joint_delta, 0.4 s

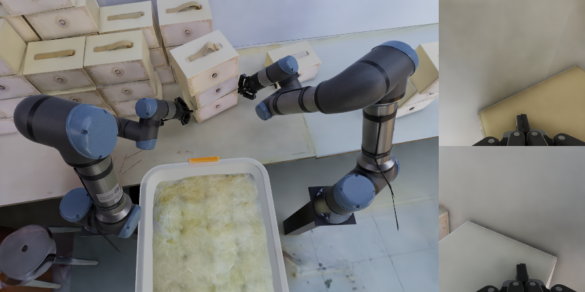R joints -55 -120 -116 -1 114 97, 545 -119 61, 17 62 -76, -76 -41 -50, 0. L joints -108 -109 -135 8 74 -123, 449 111 57, 43 -43 -79, 90 25 35, 1. Camera -209 -22 1076, 42 0 -91, -4 -100 -2

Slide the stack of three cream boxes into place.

R500502496503504500500 L502504499493488509499
